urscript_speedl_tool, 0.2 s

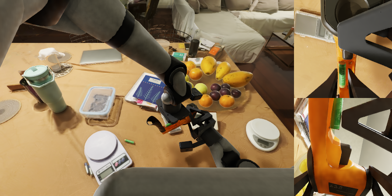R 159 436 342, -49 -1 87, -21 -97 -13, 72. L 94 442 318, 16 98 9, 47 1 -88, 15. Base. Camera 591, 0 71 70, 100 0 0

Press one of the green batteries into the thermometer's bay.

speedl(in_tool([0.000, 0.000, 0.000, 0.00, 0.00, 0.00]), a=5) # right
rq_move(165) # right
speedl(in_tool([0.003, 0.000, -0.001, 0.00, 0.00, 0.00]), a=5) # left
rq_move(215) # left
set_base([0.000, 0.000, 0.00])
